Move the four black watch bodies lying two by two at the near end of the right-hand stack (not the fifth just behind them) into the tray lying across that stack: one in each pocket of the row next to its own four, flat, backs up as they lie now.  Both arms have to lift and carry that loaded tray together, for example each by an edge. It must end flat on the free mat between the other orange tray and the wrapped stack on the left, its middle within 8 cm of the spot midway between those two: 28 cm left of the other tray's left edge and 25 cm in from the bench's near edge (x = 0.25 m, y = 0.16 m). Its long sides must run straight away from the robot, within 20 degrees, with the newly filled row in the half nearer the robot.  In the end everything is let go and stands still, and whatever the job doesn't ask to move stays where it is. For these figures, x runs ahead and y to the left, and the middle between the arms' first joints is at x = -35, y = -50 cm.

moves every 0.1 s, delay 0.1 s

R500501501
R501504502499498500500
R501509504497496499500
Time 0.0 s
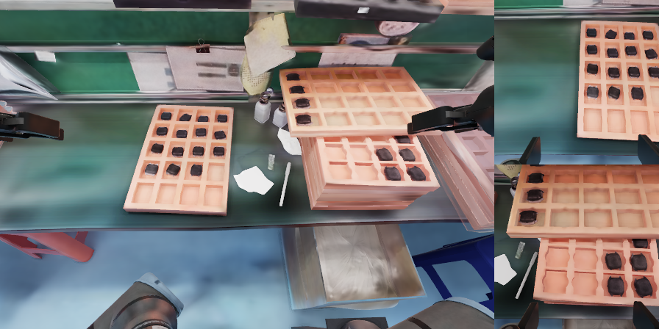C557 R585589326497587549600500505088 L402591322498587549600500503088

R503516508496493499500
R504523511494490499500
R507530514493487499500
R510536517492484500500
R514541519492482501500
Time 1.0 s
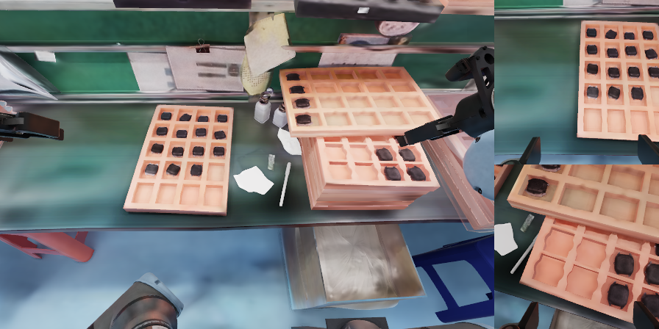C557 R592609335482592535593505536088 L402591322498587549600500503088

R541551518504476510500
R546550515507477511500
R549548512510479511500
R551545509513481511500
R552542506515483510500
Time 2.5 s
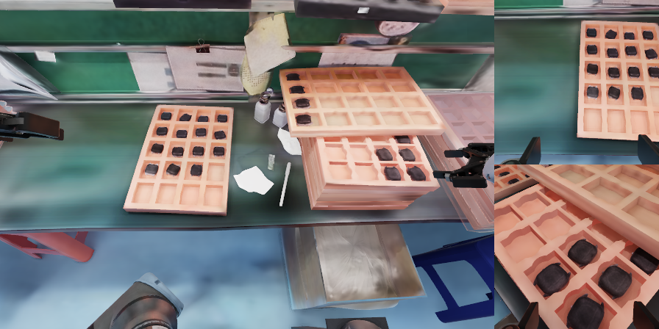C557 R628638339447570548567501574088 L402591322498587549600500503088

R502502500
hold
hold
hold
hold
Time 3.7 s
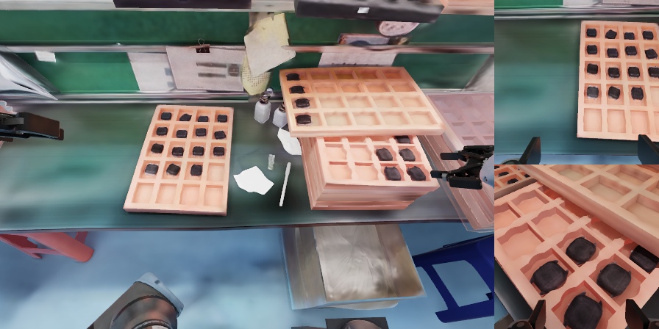C557 R628641340447570548567500574062 L402591322498587549600500503088

R491521508500500500484
R492521508
R493520506
R494520505
R495518504
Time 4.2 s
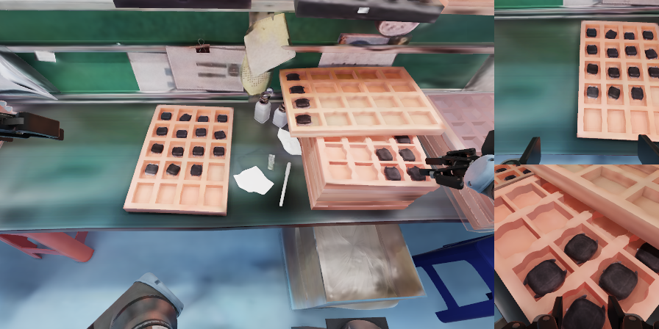C557 R625647343447570548567500574046 L402591322498587549600500503088

R496517503
R497515502
R498514501
R499512500
R499511499
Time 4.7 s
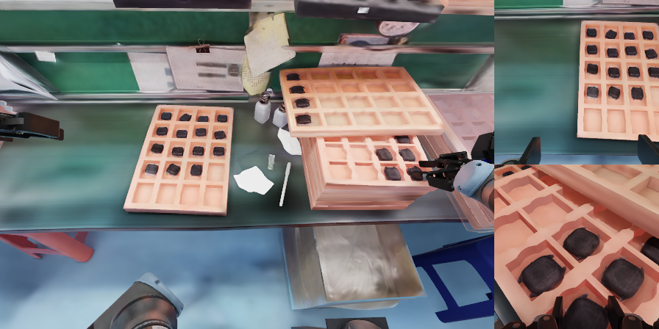C557 R624652343447570548567500574046 L402591322498587549600500503088

R498508498
R497505497
R497503496
R497502496
R499501499
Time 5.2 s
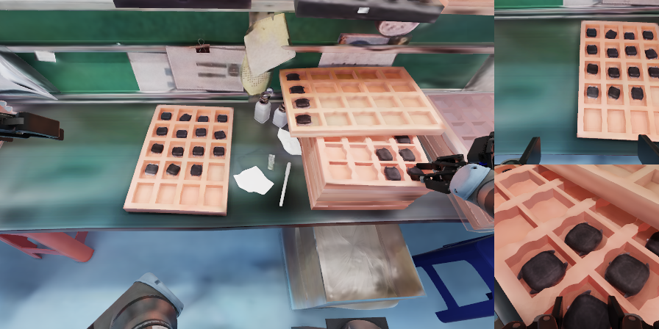C557 R624654343447570548567500574046 L402591322498587549600500503088

R501501501
R501501502
R501502502
R501502501
hold
R500501500500499500460
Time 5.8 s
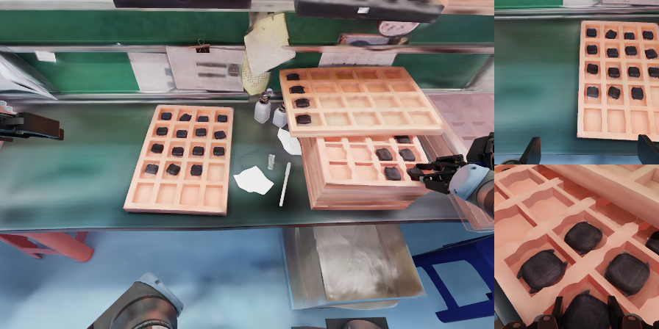C557 R624654343447570548567501574046 L402591322498587549600500503088

R500501500500499500460
R500501500500499500460
hold
R500497500500500500460
R500495500500500500460
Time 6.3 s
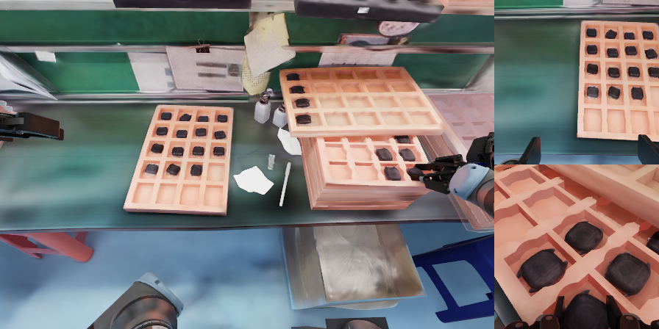C557 R624654343446570547566500575043 L402591322498587549600500503088

R500489500500500500460
R500484500
R500479500
R500477500
R500475500
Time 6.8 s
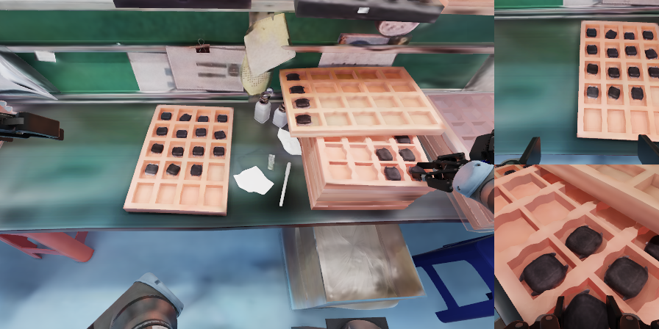C557 R624651343446570547566501575043 L402591322498587549600500503088

R500474500
R500474500
R500478500
R500478500
R500478501
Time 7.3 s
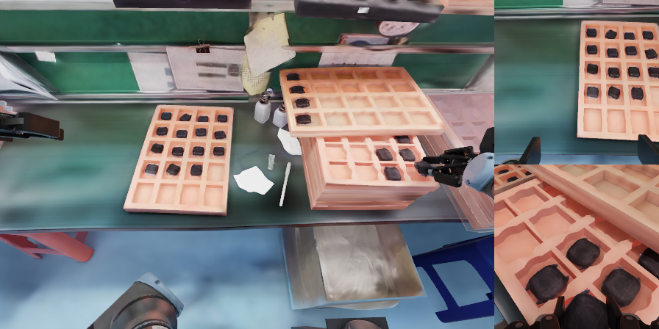C557 R624644343446570547566501575043 L402591322498587549600500503088

R500476501
R500475501
R500474500
R499478500
R499484500
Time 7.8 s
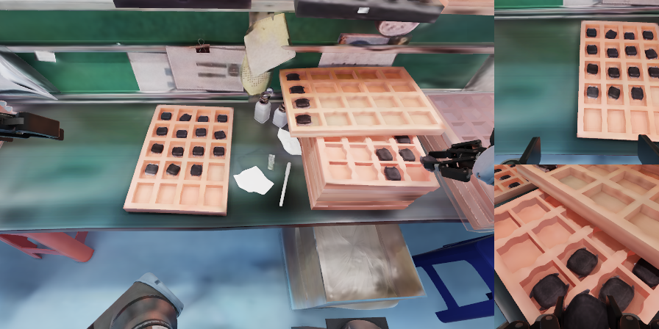C557 R624637343446570547566501575043 L402591322498587549600500503088

R499490500
R500494500
R500496500
R500497500
hold
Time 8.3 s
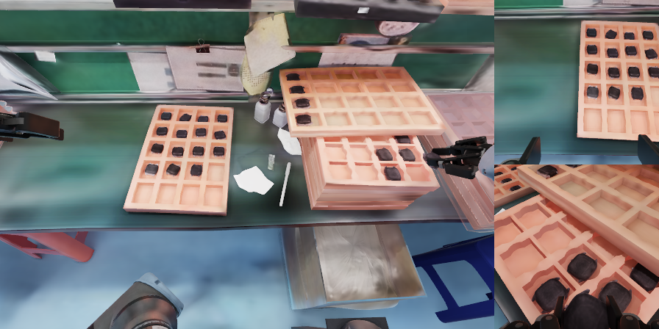C557 R624635343446570547566501575043 L402591322498587549600500503088

hold
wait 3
R500501505500501499490
R499501519
R498501540500502498490
R495501566499504497490
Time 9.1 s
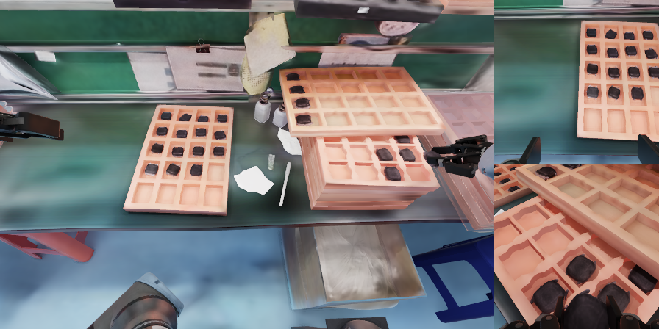C557 R624634345447570548567500574043 L402591322498587549600500503088

R489501593500506496490
R479501618501508496490
R466501638502509497490
R469501612503507498490
R456501620504508500490
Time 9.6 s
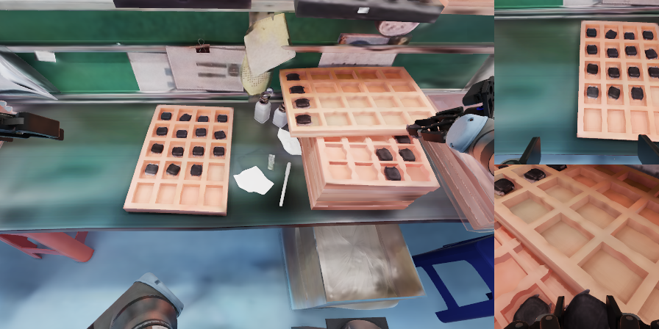C557 R619634377453572552572497569043 L402591322498587549600500503088

R441502626506510502490
R450502601505508502490
R434502609506509504490
R421503611507510507490
R434503587506508506490
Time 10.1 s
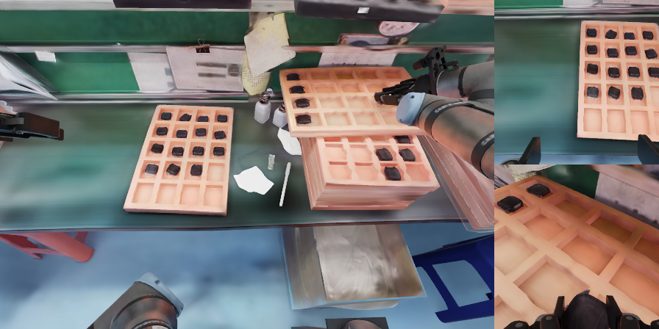C557 R603634411457568560578495563043 L402591322498587549600500503088

R423503589507508508490
R417504583508507509490
R413504579508507510490
R418504568507506510490
R434503551505505509490
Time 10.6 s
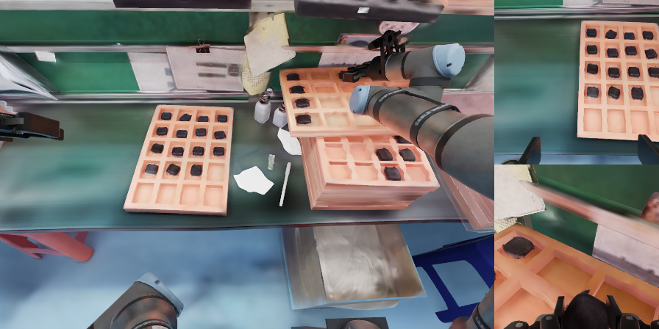C557 R579635437456559568583497556043 L402591322498587549600500503088

R455503532503503506490
R474502518502502504490
R486502509
R494502505
R497502502
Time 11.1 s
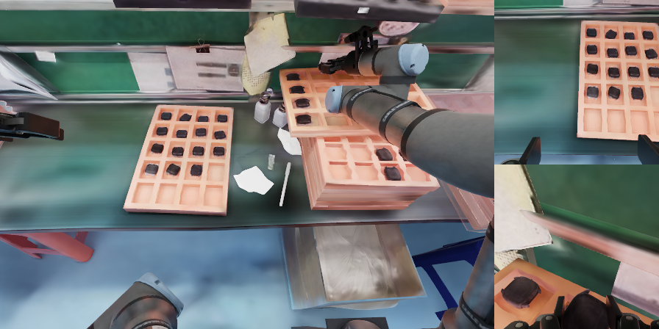C557 R569635445455554571585500553043 L402591322498587549600500503088

R499502501
hold
hold
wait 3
R500505500495500497490
R500510500490500494490
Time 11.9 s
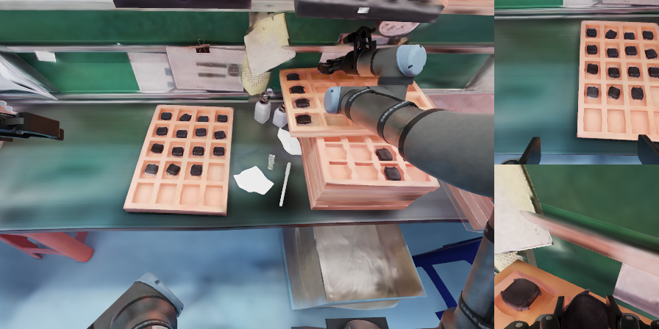C557 R568636445455554571585500553042 L402591322498587549600500503088

R499514501486500491490
R498515501483499489490
R499516500487499491490
R499517500491499493490
R499515499495500496490
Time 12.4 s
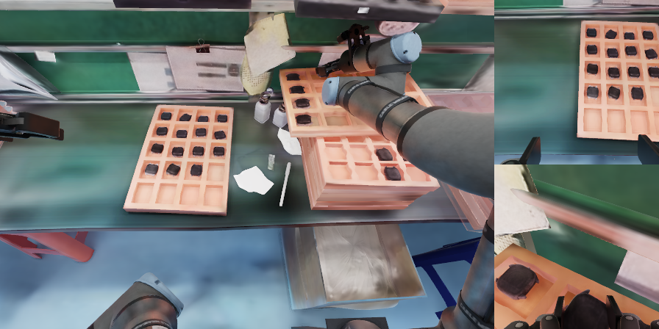C557 R568641446460568562584500554042 L402591322498587549600500503088

R500514500497500498490
R500513500
R500512500
R500509500499500500514
R500507500
